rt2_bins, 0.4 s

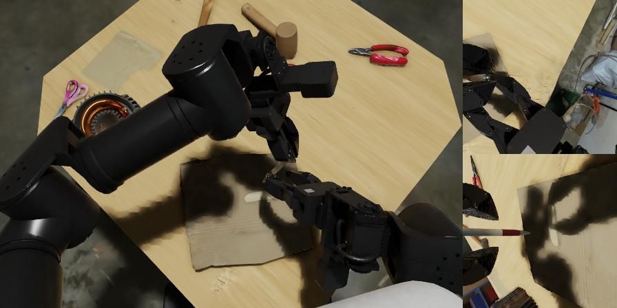R 384 -38 138, 56 38 -74, -22 93 30, 40. L 407 -56 192, -33 -44 -83, -92 34 18, 8. Camera 172 57 845, 34 1 -94, 2 -100 0

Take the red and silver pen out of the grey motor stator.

0 128 128 127 128 128 127 149 127 128 128 128 128 128 255
